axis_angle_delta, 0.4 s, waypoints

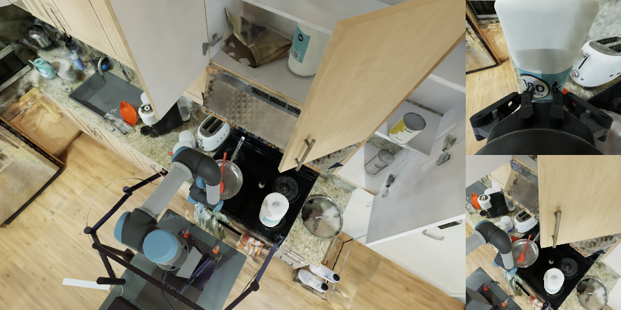R 530 333 182, 39 69 -61, 88 -48 1, 37. Camera 11 -308 1825, 40 23 -89, 49 -87 0

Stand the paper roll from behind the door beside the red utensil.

position: -0.4 0.0 -1.3; rotation: -0.22 0.97 0.03 0.4; gripper: 0.8
